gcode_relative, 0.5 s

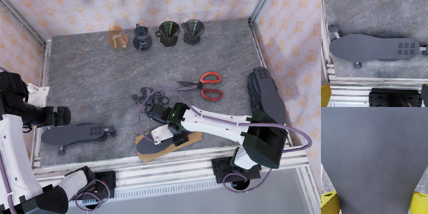R 158 -68 62, 0 -2 -100, 95 30 -1, 65. L 215 364 245, 16 4 -99, -1 -100 -4, 92. Camera -4 3 878, 33 -2 -94, -11 -99 -2

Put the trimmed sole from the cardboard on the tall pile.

T1 G91 G1 X-0.1 Y-0.3 Z0.5 A0.0 B0.0 C0.0 S24.2
T2 G91 G1 X0.0 Y0.0 Z0.0 A0.0 B0.0 C0.0 S92.6
